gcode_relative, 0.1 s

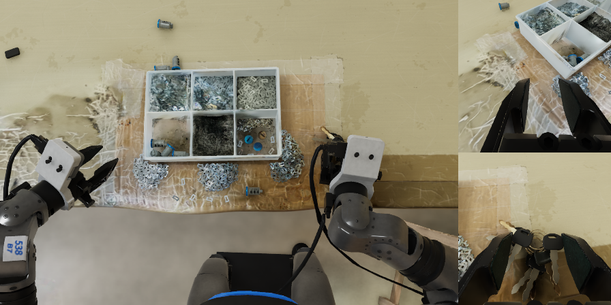R 302 -150 31, 82 -12 -56, -15 -99 0, 53. L 276 253 70, 66 -49 -57, -59 -81 0, 32. Camera 147 6 695, 21 6 -98, 2 -100 -6

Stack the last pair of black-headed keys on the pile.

T1 G91 G1 X-0.3 Y0.1 Z-0.6 A0.0 B0.2 C0.0 S46.8
T2 G91 G1 X0.0 Y0.0 Z0.0 A0.0 B0.0 C0.0 S32.9
